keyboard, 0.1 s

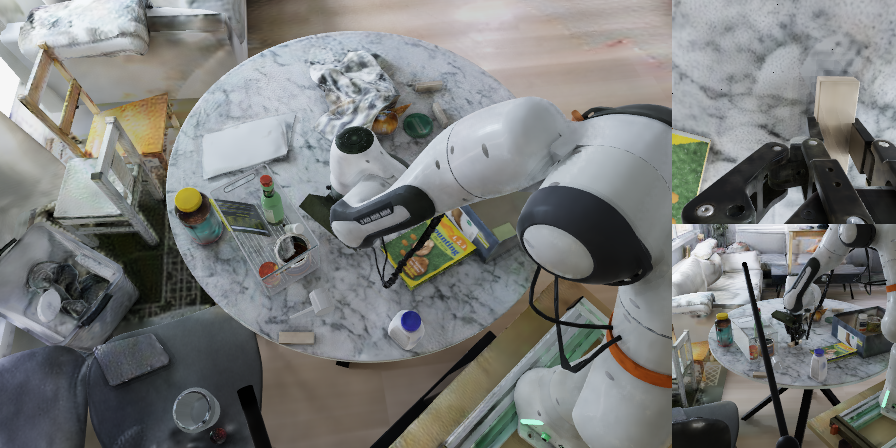R 33 945 477, 0 100 1, -73 -1 69, 24. Camera 971, 0 89 45, 100 0 0

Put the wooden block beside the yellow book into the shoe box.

> r12 x24
